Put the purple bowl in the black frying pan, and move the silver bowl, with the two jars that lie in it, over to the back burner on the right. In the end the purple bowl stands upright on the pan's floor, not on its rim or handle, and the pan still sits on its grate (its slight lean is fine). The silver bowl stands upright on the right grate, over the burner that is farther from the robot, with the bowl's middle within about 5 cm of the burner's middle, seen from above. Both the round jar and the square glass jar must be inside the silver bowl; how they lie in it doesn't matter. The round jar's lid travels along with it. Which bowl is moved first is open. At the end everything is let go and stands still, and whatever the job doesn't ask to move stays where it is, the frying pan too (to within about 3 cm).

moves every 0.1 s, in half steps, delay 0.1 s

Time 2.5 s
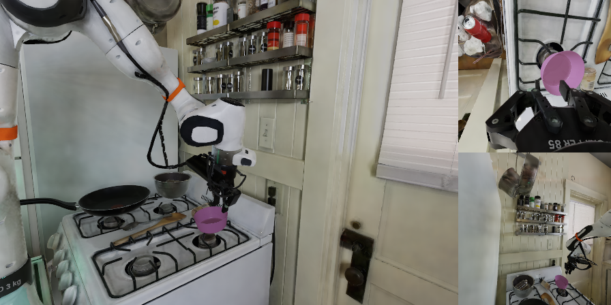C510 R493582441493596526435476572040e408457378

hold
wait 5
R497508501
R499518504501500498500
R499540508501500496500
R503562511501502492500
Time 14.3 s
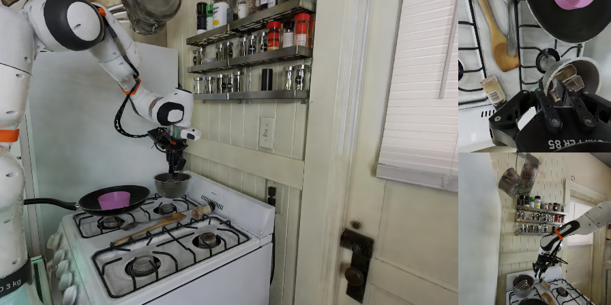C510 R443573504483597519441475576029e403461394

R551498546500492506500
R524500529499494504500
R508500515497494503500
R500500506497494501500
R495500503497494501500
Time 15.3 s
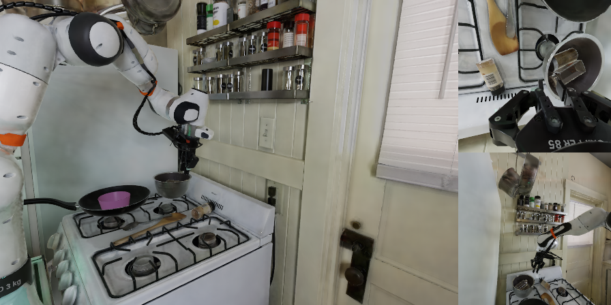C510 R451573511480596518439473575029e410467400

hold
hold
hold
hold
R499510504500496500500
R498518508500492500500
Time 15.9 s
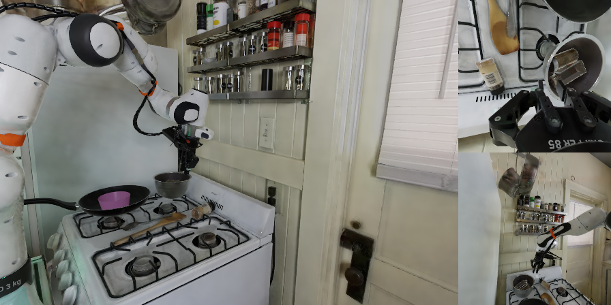C510 R451573511480596518438474574029e410467401

R496542520501480498500
R495560528501470496500
R495572530501476496500
R493576529503484497500
R493566527503494497500
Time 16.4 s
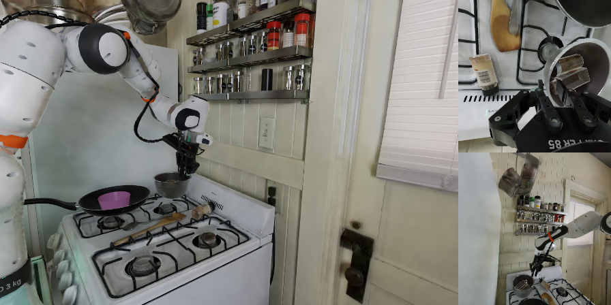C510 R450582513478597515429474565029e412471405

R495554523
R495540522
R496530518
R500518515505500497470
R502508513505500497470
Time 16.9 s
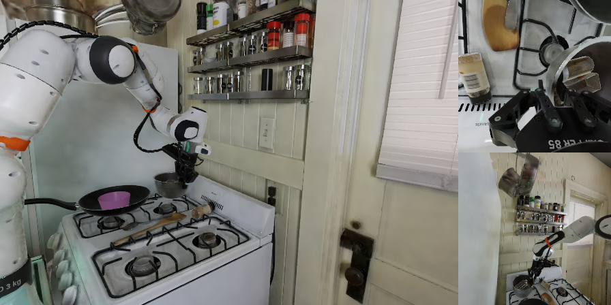C510 R448591515478597514428474565028e414475409

R503502511505500497473
R503500511505500497483
R501500509503500497490
R501500509503500497490
R501500509503502497490
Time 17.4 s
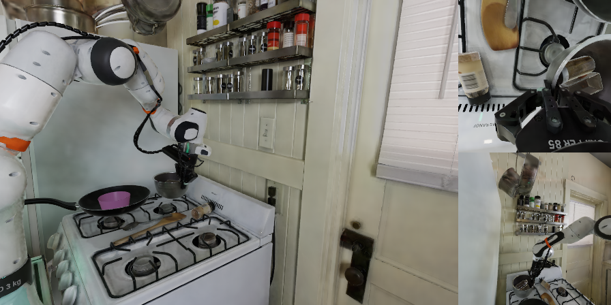C510 R448591516479597514427475564010e414476410

R502500507
hold
hold
hold
R501494498501502503490
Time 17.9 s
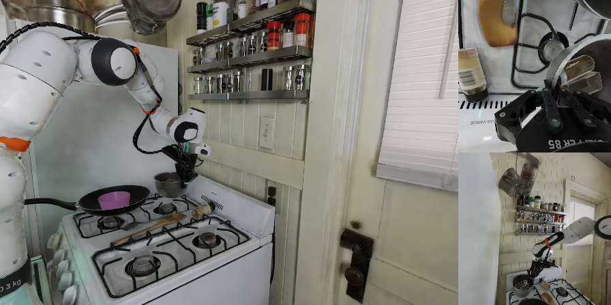C510 R448591517480597516427474564010e415476410

R501488498503502503490
R499468497506502508490
R499448497511500512490
R498432493510500514490
R500416487511498512490
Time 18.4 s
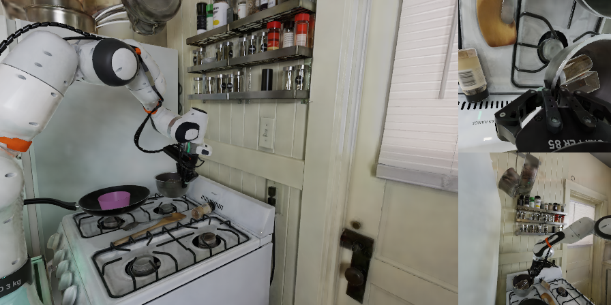C510 R449590517478596518429472564010e416476409

R495418484508498509490
R489424482506496508490
R480440483504494508490
R478454484501494509490
R475464486501494509490
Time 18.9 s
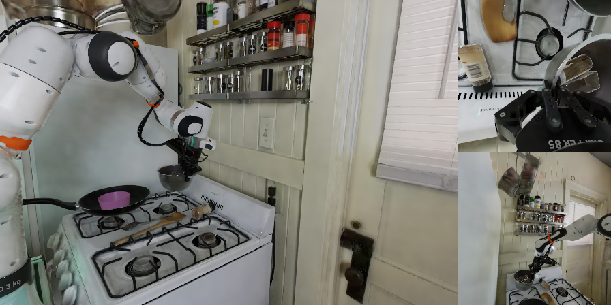C510 R452583517477595522430468564010e416473406

R477468486502496507490
R479468487502496507490
R481468488502496507490
R483470488503496505490
R489476488
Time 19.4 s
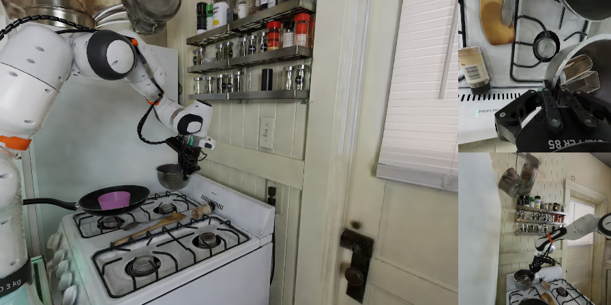C510 R450581516474594521430467563010e415473405

R495488490
R499498491
R501506496
R504508499
R505506504
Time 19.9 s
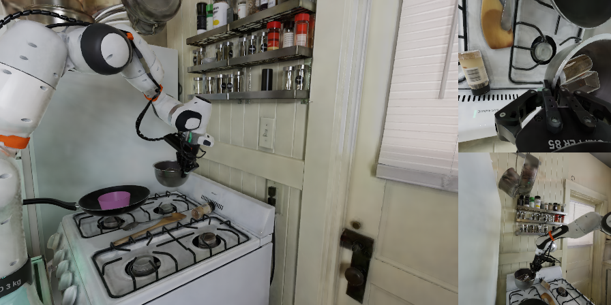C510 R449579514473594522430466562010e414470403

R504502506
R504502508
R504502508
R504502508
R504502508
R501502509
R506502502
R510502495
R521502475
R530500457498500499490
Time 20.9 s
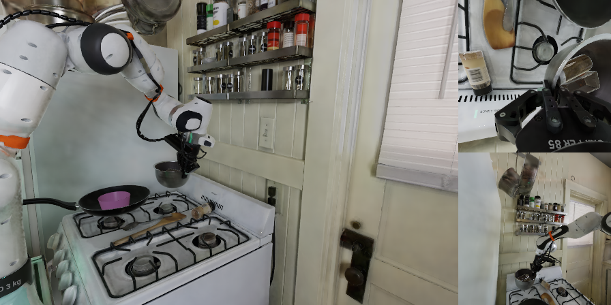C510 R450579514473594522430466562010e414470402

R544500428
R550498403
R558494378496500501490
R560490360
R560488351494500500490
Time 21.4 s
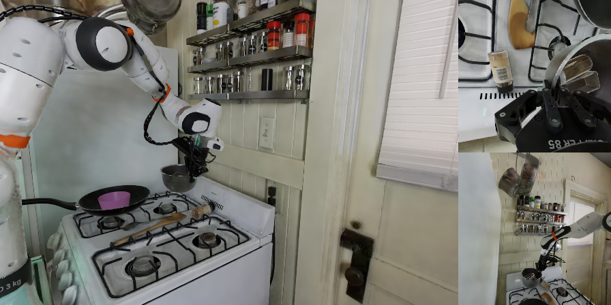C510 R461580502474594522430466563010e416469399

R557486348494498500490
R553486349494498500490
R552488351
R551488353
R551490355496498501490
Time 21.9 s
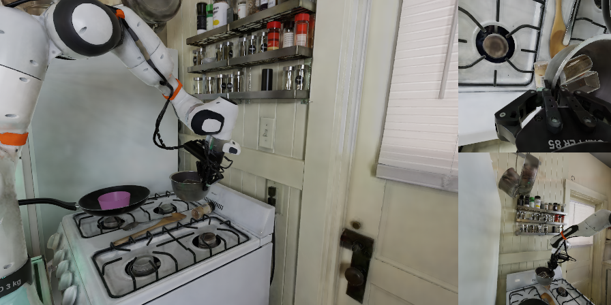C510 R478580475476595519429469564010e416464389

R550490356494498500490
R551490359494498500490
R547490368494498500490
R543490373494496500490
R531508397491496501490
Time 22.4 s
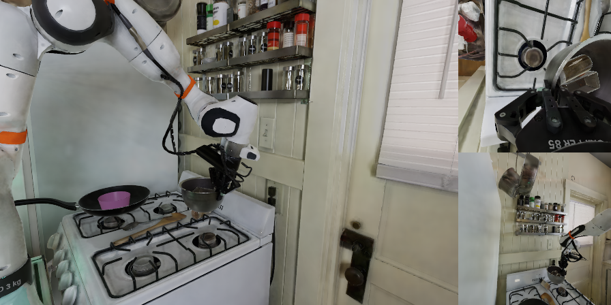C510 R491580453477595519430470565010e417462382

R519524416491496501490
R503542446491496501490
R493556468493496502490
R493556483494496500490
R495552488494496498490
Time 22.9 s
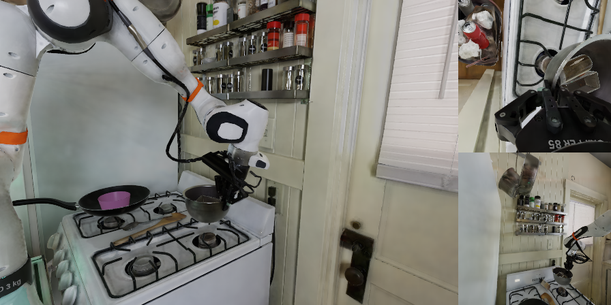C510 R495584442476595518430470565010e419462380

R497542491496496499490
R498532493
R497522495
R497514497
R497508497496498499520
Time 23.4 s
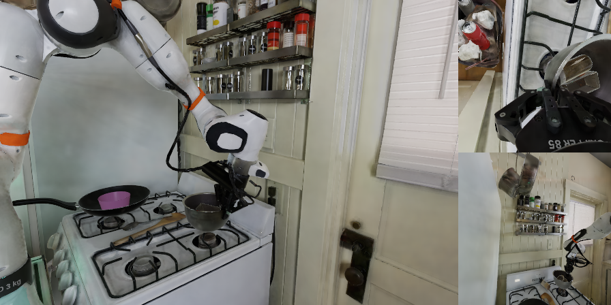C510 R495590441476595517430470565010e421464381

R495506496496498499520
R495506496496498499520
R495506496496498499511
R497506495
R498506493
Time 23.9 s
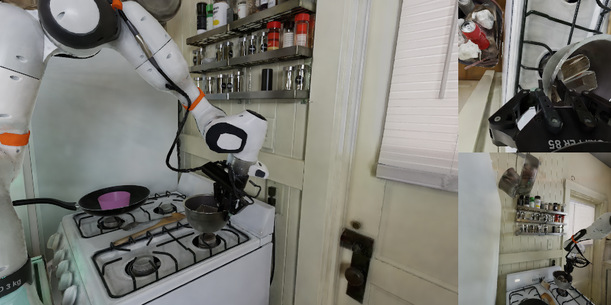C510 R495590441476595517429471564030e421464382

R499506491
R498506493
R499504496
hold
hold
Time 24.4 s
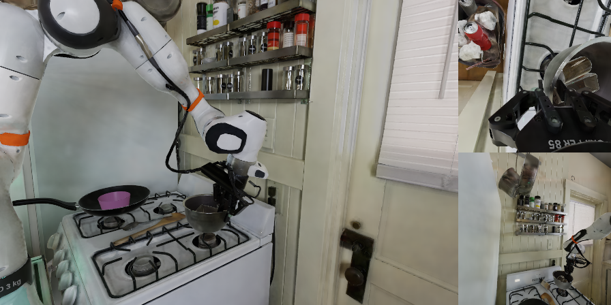C510 R495591441476596515429472564030e421464381

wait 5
R503490499
R505482497
R511454493
R516428488
R502400488
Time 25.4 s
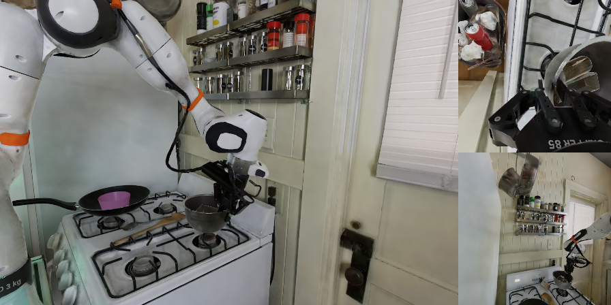C510 R496589440477596516429472565030e420463381

R485382487
R452374491
R428372496
R415386498
R411400497
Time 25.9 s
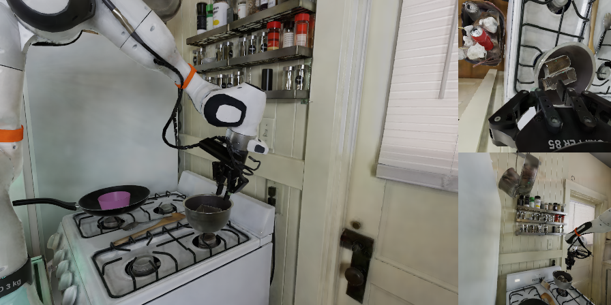C510 R493570439477596516429472565030e411458376

R424428495
R441448494
R460472494
R472486495
R480494496
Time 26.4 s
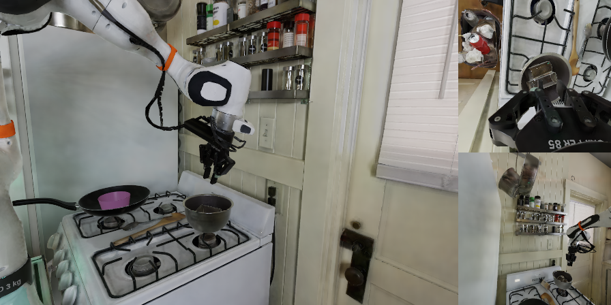C510 R483559439478596516429473565030e401454371

R484494499
R487492500
R487490500
R489490501
R494492500
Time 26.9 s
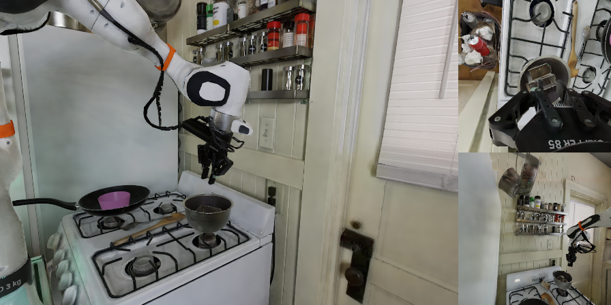C510 R481558439476596515429472565030e400454371

R498494499
hold
hold
hold
hold
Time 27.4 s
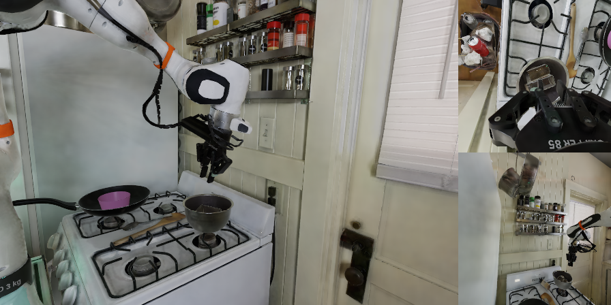C510 R481558439476596515429472565030e399453370

hold
hold
hold
hold
hold
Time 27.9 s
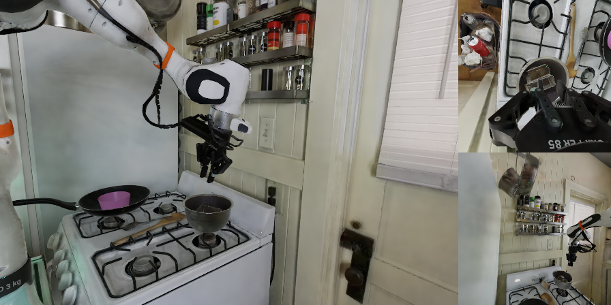C510 R481558439476596515429472565030e399453370

hold
hold
hold
hold
hold
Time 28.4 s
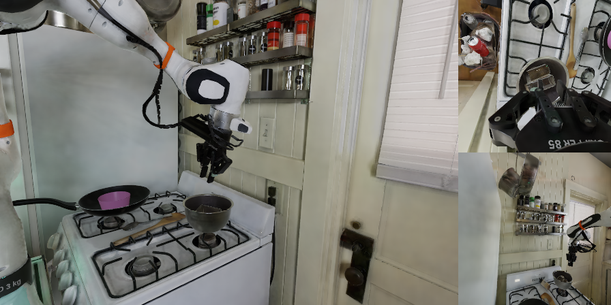C510 R481558439476596515429472565030e399453370

hold
hold
hold
hold
hold
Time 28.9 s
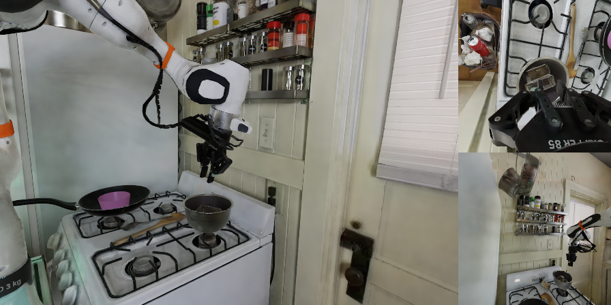C510 R481558439476596515429472565030e399453370

done
